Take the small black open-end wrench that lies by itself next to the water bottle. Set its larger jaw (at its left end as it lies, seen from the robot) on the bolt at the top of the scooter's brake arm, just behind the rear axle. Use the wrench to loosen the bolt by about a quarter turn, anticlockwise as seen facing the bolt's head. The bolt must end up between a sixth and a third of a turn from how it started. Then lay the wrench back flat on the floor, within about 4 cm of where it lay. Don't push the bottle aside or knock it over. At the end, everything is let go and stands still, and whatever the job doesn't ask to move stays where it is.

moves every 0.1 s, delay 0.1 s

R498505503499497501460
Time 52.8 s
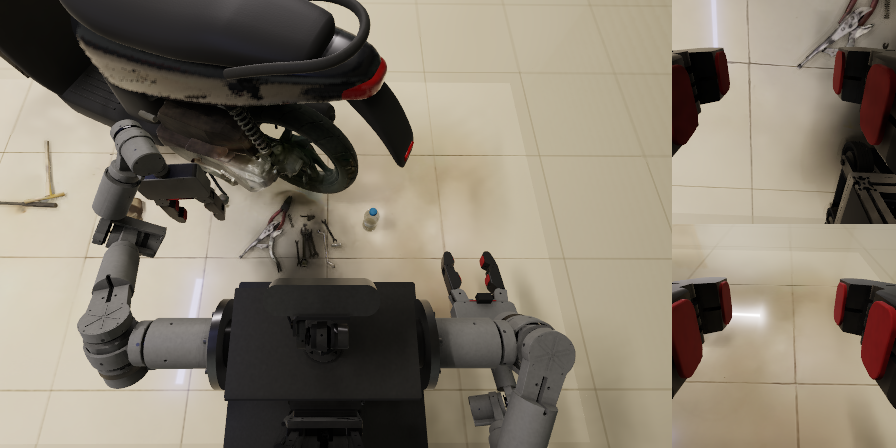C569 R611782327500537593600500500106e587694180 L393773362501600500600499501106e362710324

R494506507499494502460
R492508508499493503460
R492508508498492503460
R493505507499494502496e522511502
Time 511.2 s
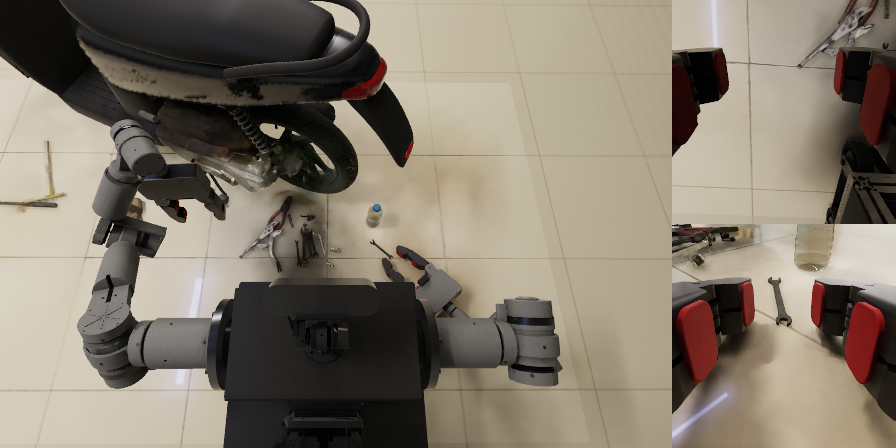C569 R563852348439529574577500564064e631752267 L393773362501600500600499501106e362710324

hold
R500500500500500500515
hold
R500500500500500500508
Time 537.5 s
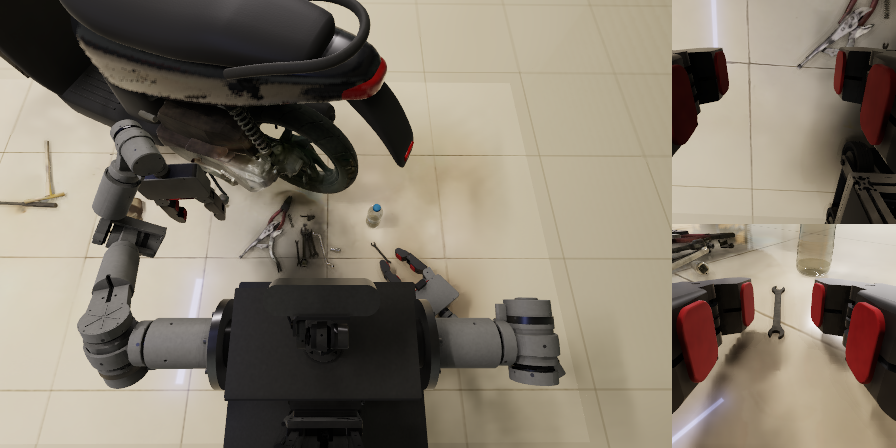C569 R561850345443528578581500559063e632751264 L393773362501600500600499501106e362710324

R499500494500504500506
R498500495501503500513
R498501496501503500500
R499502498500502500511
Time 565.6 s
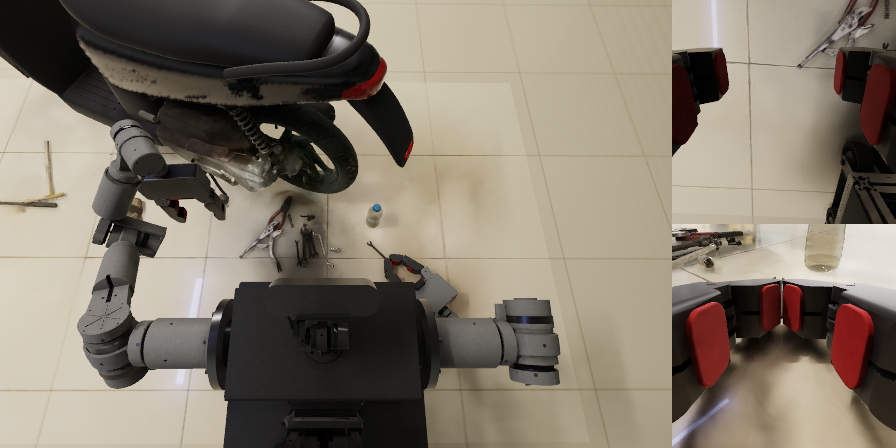C569 R559852345439526575578501563009e623755263 L393773362501600500600499501106e362710324

R500500500500500500507
Re503499502
hold
hold
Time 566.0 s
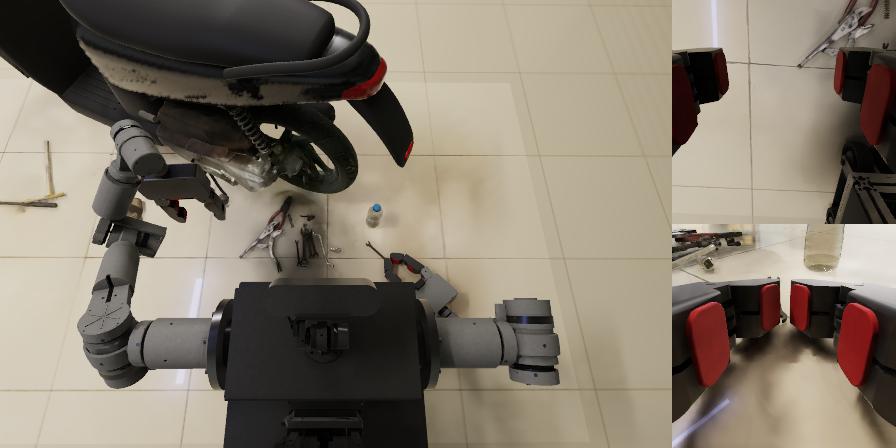C569 R559852345439526575578502563008e623755263 L393773362501600500600499501106e362710324

R500500500500500500505
R500500499500500500507
R499499500500500500508
R499500500500500500508
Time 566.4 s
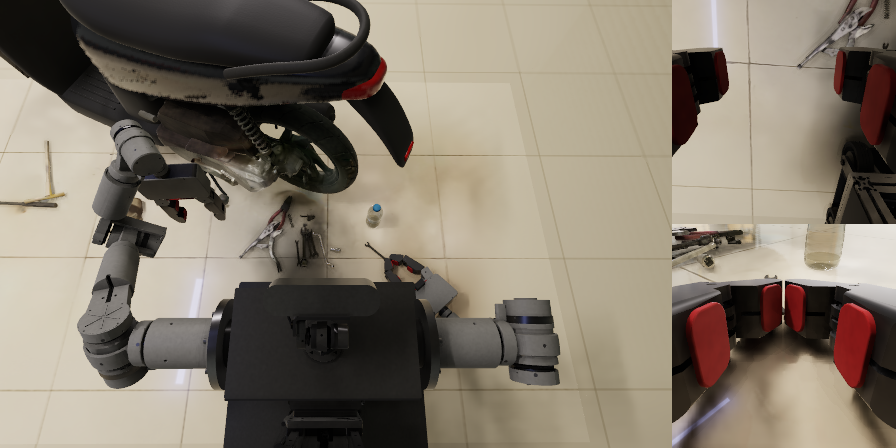C569 R559853345439527575578502563004e624755263 L393773362501600500600499501106e362710324

R501500500500500500508
R501500500500500500507
R500500500
hold
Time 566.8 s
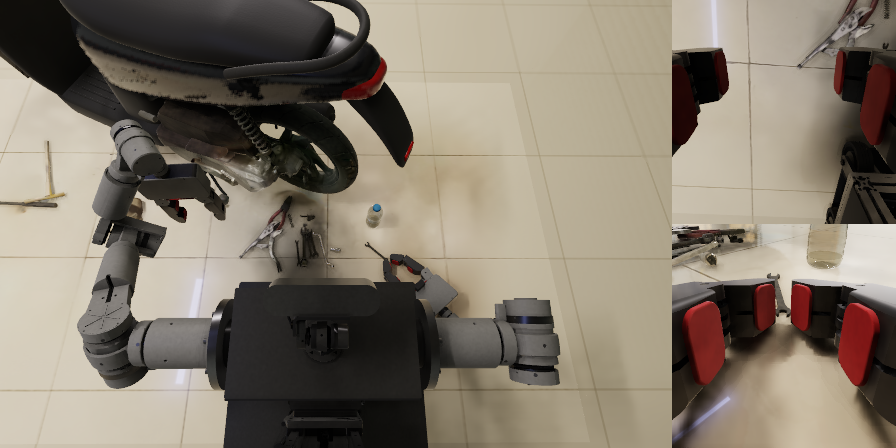C569 R559853344439527574577501563013e624755263 L393773362501600500600499501106e362710324

hold
R500500500500500500506
R500500500500500500507
R500500500500500500508
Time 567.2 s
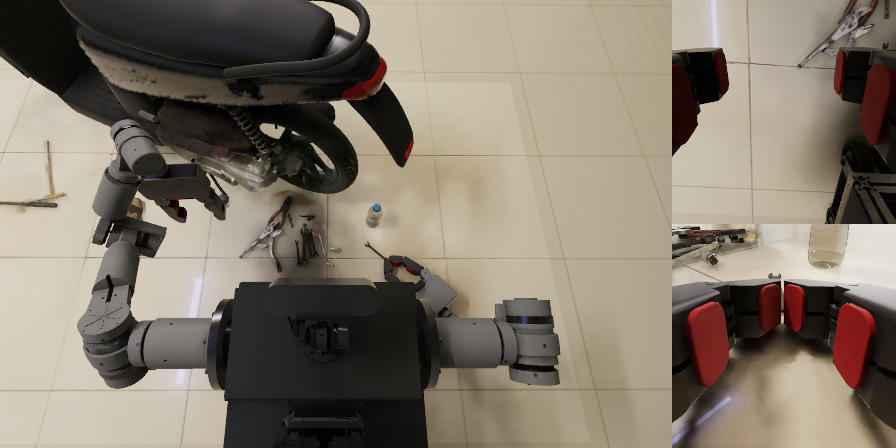C569 R559853344439527574577502563004e624755263 L393773362501600500600499501106e362710324

R500500500500500500508
R500500500500500500507
hold
hold
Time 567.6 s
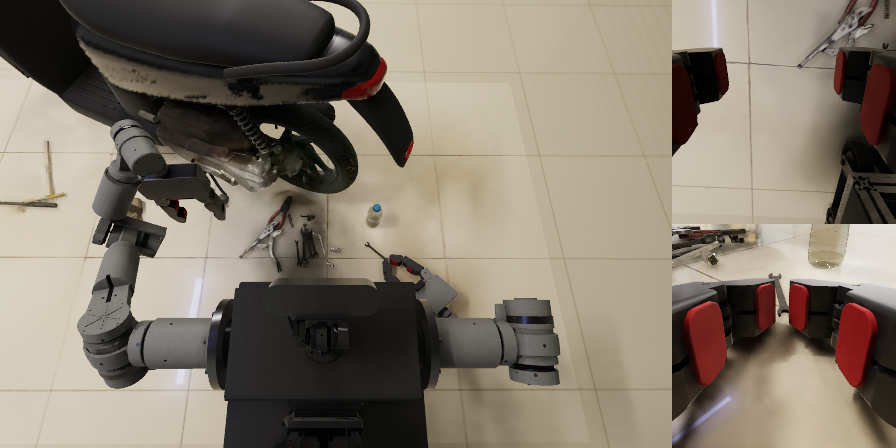C569 R559853344439527574577501564015e624755263 L393773362501600500600499501106e362710324

hold
hold
hold
hold
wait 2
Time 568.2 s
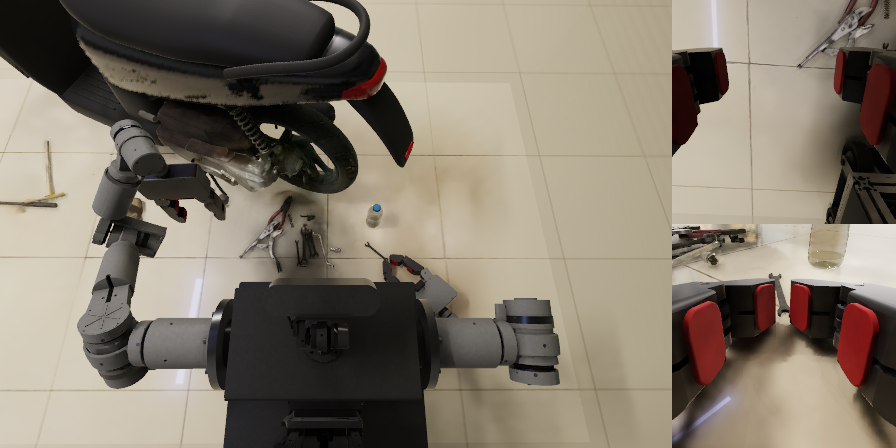C569 R559853344439527574577501564014e624755263 L393773362501600500600499501106e362710324

hold
hold
hold
R500500500500500500505
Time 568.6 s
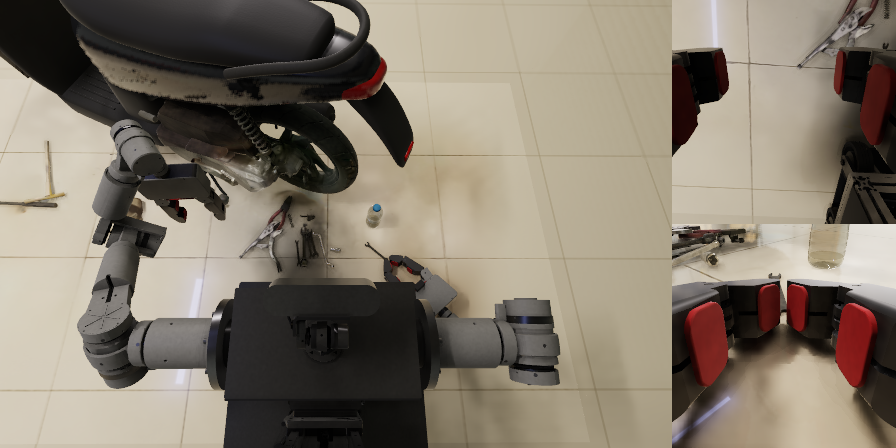C569 R559853344439527574577501564005e624755263 L393773362501600500600499501106e362710324

R500500500500500500507
R500500500500500500508
R500500500500500500508
R500500500500500500507
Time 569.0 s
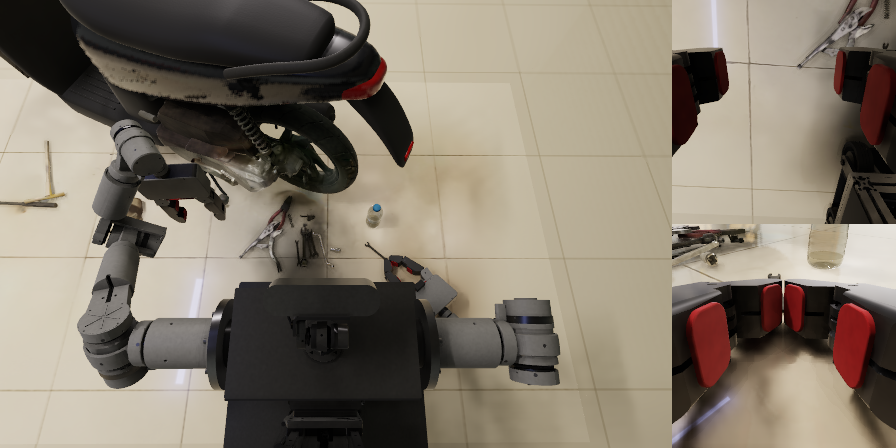C569 R559853344439527574577501563009e624755263 L393773362501600500600499501106e362710324

R500500500500500500506
hold
hold
hold
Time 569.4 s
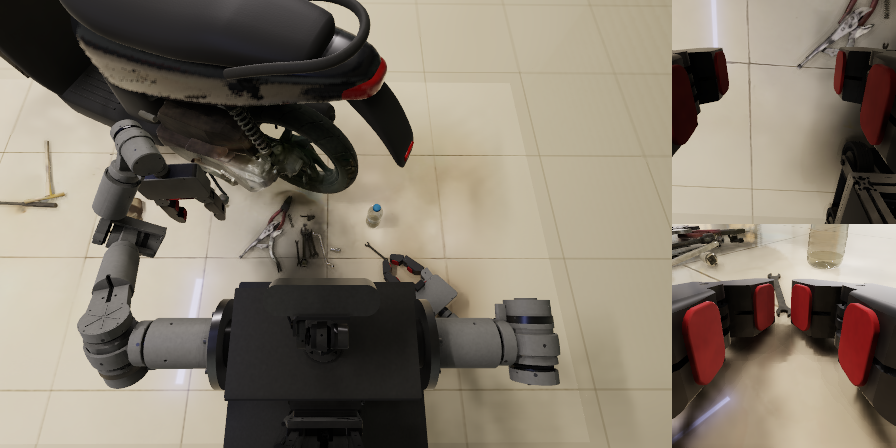C569 R559853344439527574577501563016e624755263 L393773362501600500600499501106e362710324

R500495500500500499500
R500490500
R502488502
R502490501e521489507
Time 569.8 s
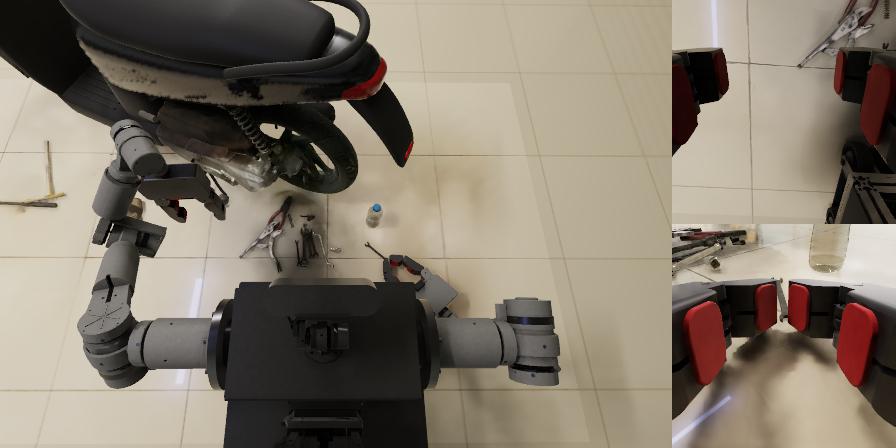C569 R559851343439528574577501563008e630752265 L393773362501600500600499501106e362710324

R499495502500500499540e512493505
R498499504500500499540e506496504
R497500505500500500524
R497500504500500500520
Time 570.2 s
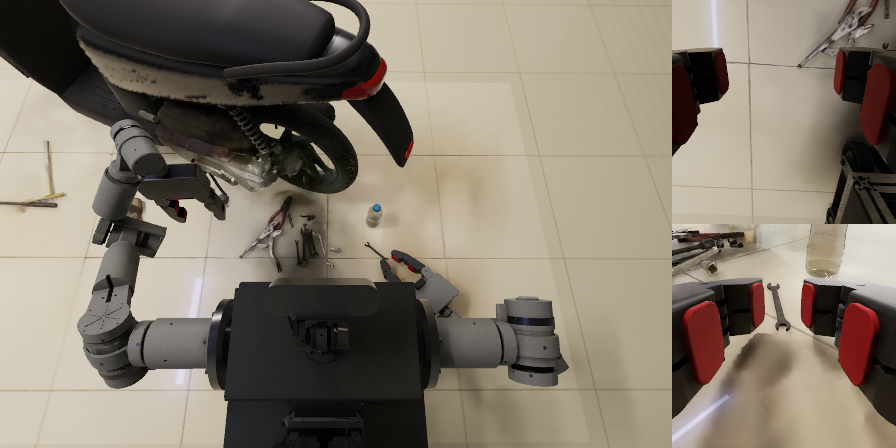C569 R559849345439528574578501563053e634750267 L393773362501600500600499501106e362710324

R498500503500500500505
R498500503
R498500502
R498500502500500500514
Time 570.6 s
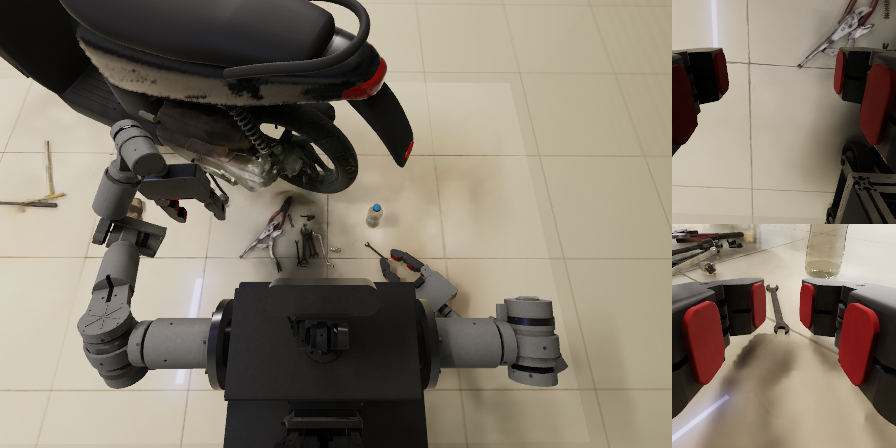C569 R558849346439528574578501563054e634750268 L393773362501600500600499501106e362710324

R498500502
R498500503
R499500502500500500517
R500501501
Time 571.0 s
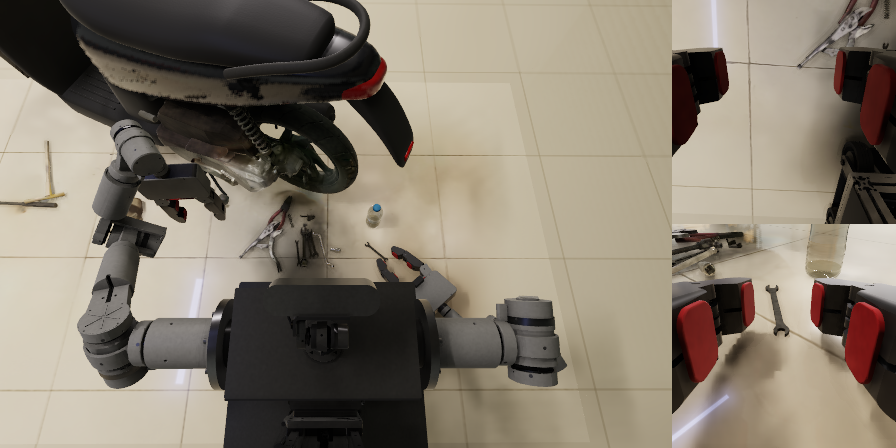C569 R557849347439528574577500563060e633750268 L393773362501600500600499501106e362710324

R500502500500500499508
R500502500500500500506
R500503500
R500503500500500500514
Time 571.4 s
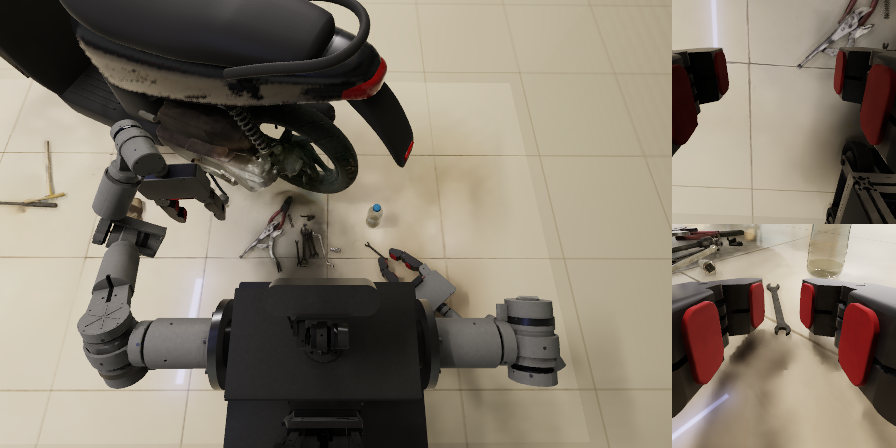C569 R557850347439529574577500563055e633751268 L393773362501600500600499501106e362710324

R499502500
hold
R500501500500500500516
hold
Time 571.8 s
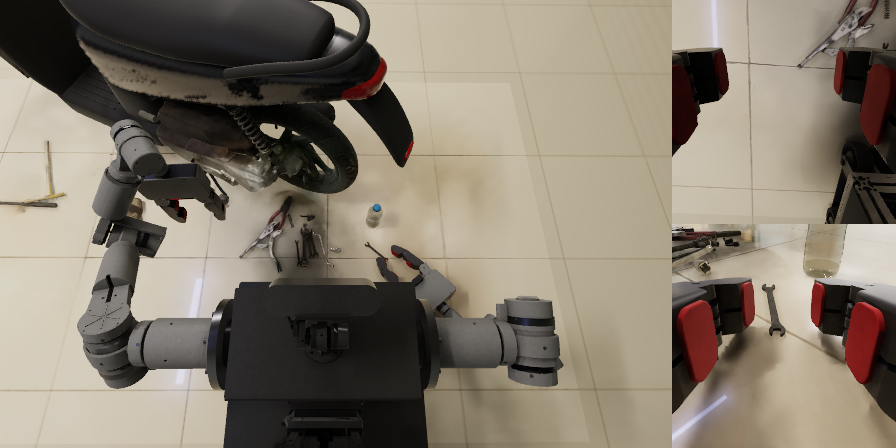C569 R557850348440528575578500563062e632751268 L393773362501600500600499501106e362710324

R500500500500500500506
R500500500500500500512
hold
R500500500500500500513
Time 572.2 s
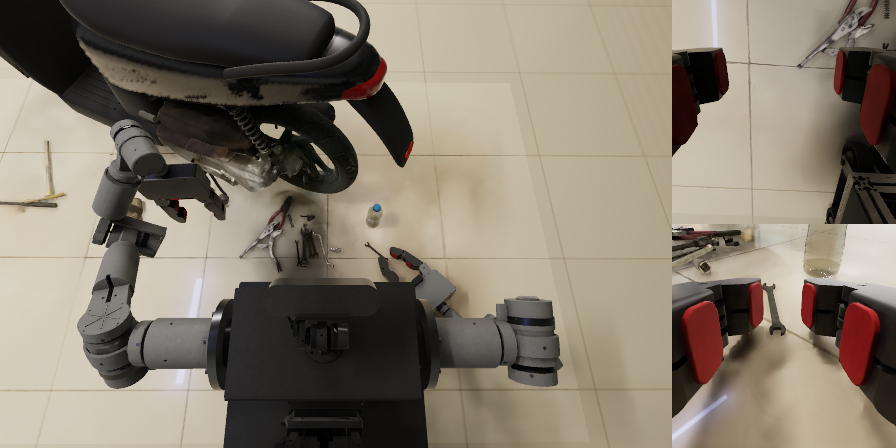C569 R557850348440528575578500563056e631751268 L393773362501600500600499501106e362710324

hold
hold
R500500500500500500514
hold
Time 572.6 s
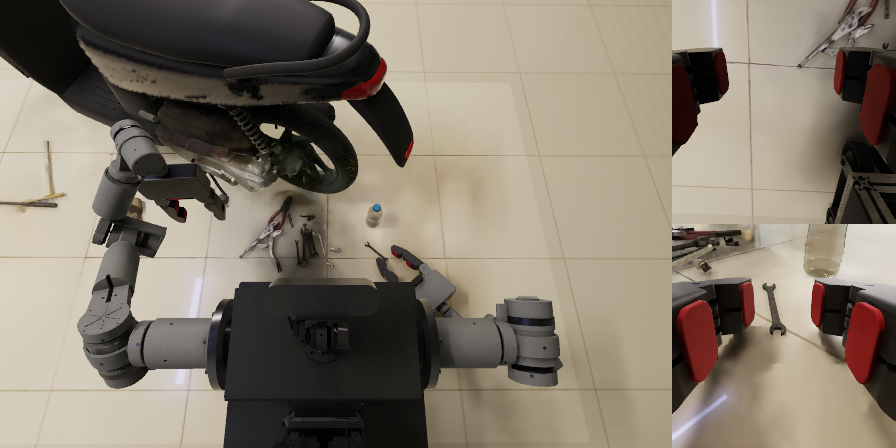C569 R557851348440528575578500563063e631751268 L393773362501600500600499501106e362710324

hold
R500500500500500500512
hold
R500500500500500500510
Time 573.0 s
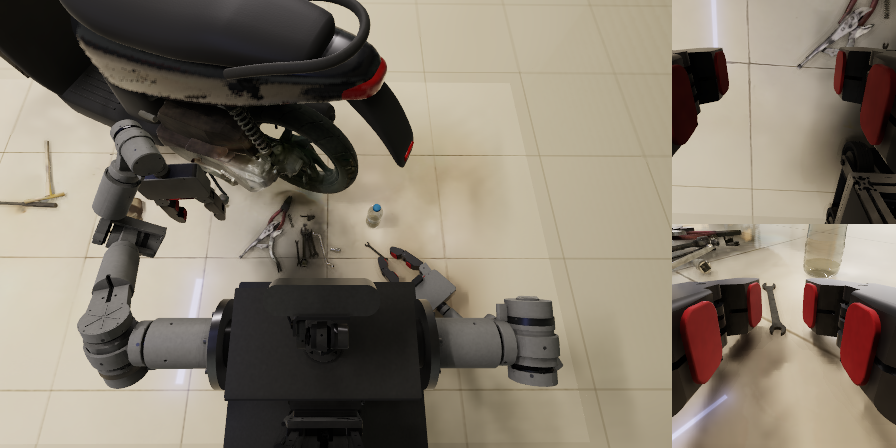C569 R557851348440528575578500563056e631751268 L393773362501600500600499501106e362710324

hold
hold
R500500500500500500514
hold
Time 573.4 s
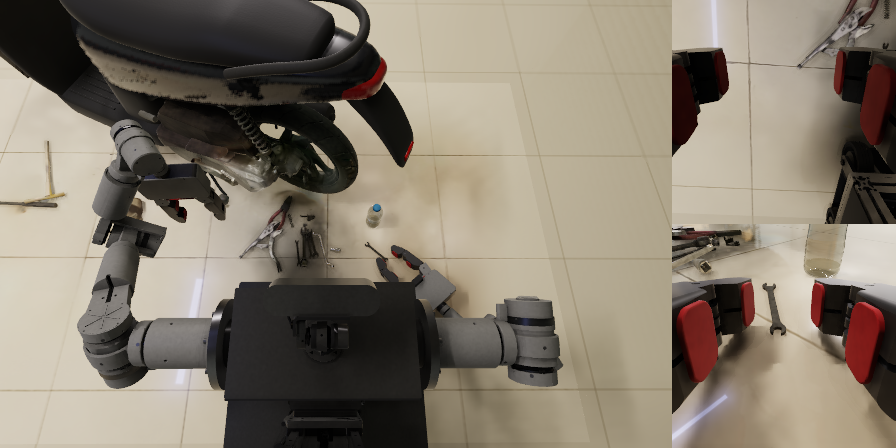C569 R557851348440528574578500563064e631751268 L393773362501600500600499501106e362710324

hold
R500500500500500500517
hold
R500500500500500500507
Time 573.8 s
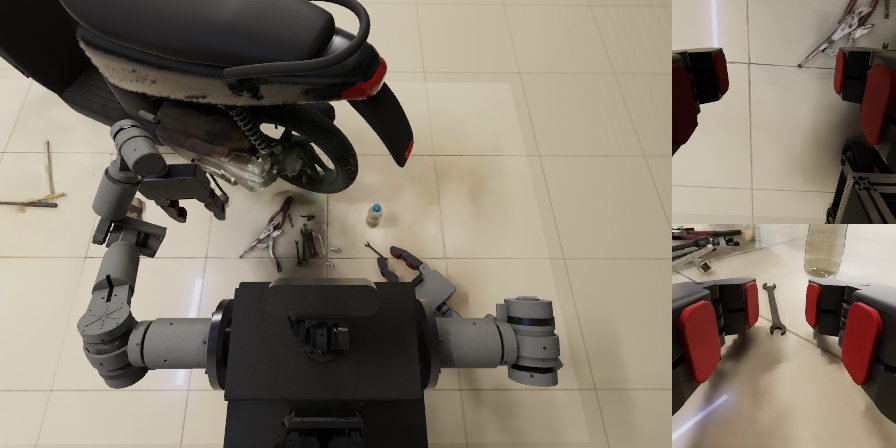C569 R557851348440528574578500563056e631751268 L393773362501600500600499501106e362710324

R500500500500500500509
hold
R500500500500500500513
hold
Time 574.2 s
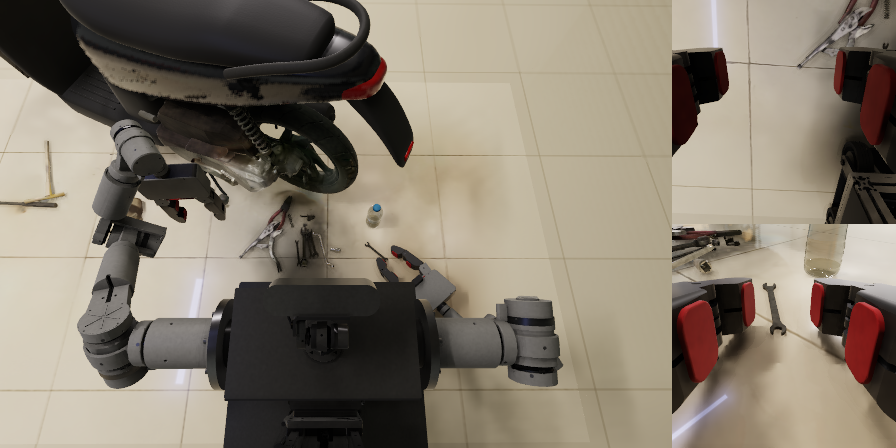C569 R557851348440528574578500563065e631751268 L393773362501600500600499501106e362710324

hold
R500500500500500500513
hold
R500500500500500500505
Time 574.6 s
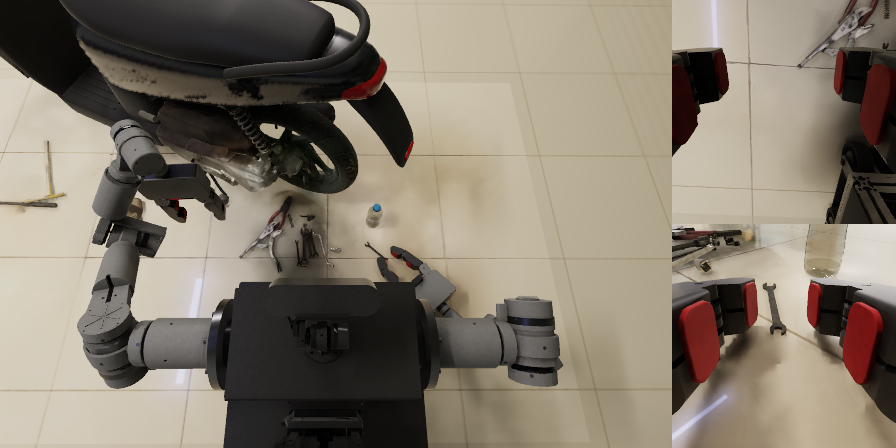C569 R557851348440528574578500563055e631751268 L393773362501600500600499501106e362710324

R500500500500500500513
hold
R500500500500500500510
R500500500500500500505
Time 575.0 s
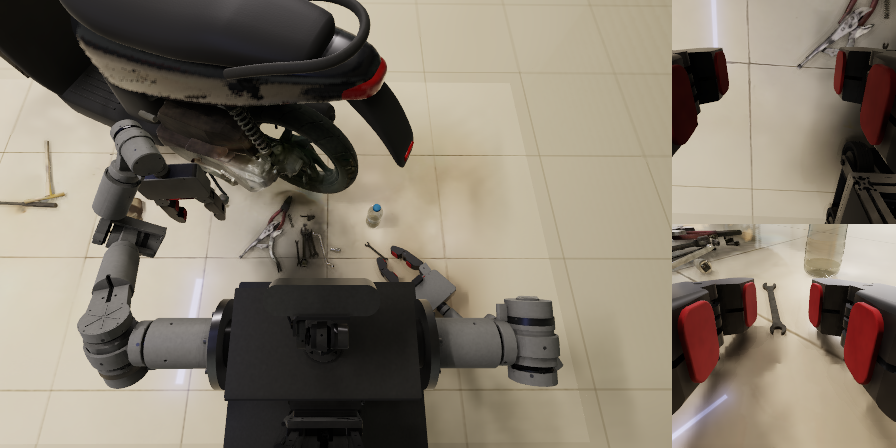C569 R557851348440528574578500563063e632751268 L393773362501600500600499501106e362710324

hold
R500500500500500500514
hold
hold
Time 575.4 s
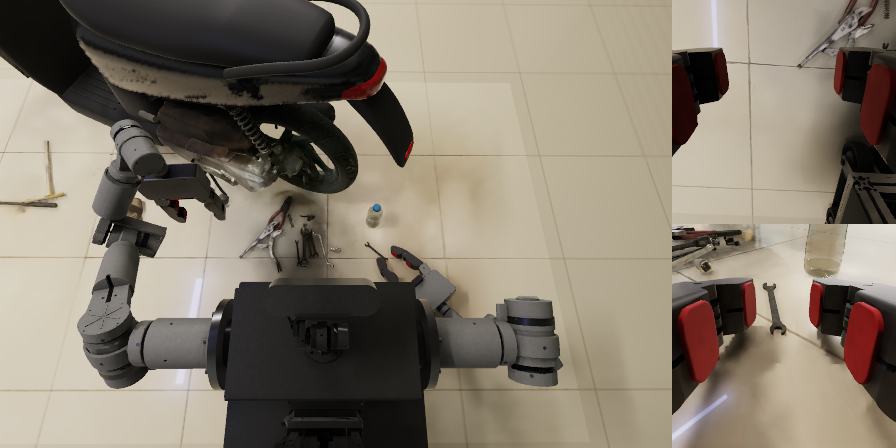C569 R557851348440528574578500563054e632751268 L393773362501600500600499501106e362710324

R500500500500500500517
hold
R500500500500500500508
R500500500500500500507
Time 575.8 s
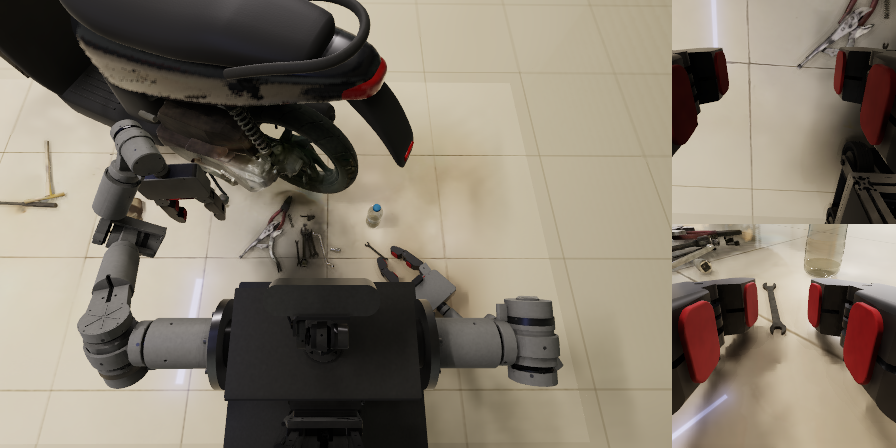C569 R557851348440528574578500563062e632751268 L393773362501600500600499501106e362710324

hold
R500500500500500500513
hold
hold
